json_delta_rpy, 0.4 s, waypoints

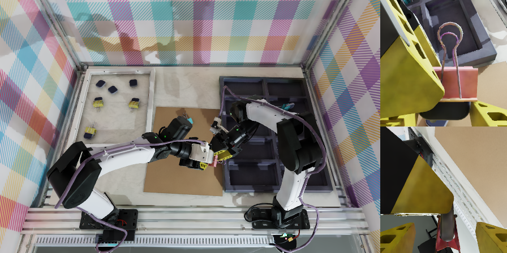R 196 -73 135, -51 72 -48, 12 -49 -86, 53. L 194 -43 123, 1 -76 -65, -94 22 -26, 45. Camera -167 10 960, 51 0 -86, 0 -100 -1

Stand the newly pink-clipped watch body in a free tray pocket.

{"right": {"position": {"x": -0.2, "y": -0.8, "z": -1.2}, "rotation": {"roll": -0.4, "pitch": -0.1, "yaw": 0.2}, "grip": 0.11}, "left": {"position": {"x": -0.3, "y": 0.0, "z": 0.0}, "rotation": {"roll": -0.1, "pitch": 0.1, "yaw": -0.1}, "grip": 0.35}}
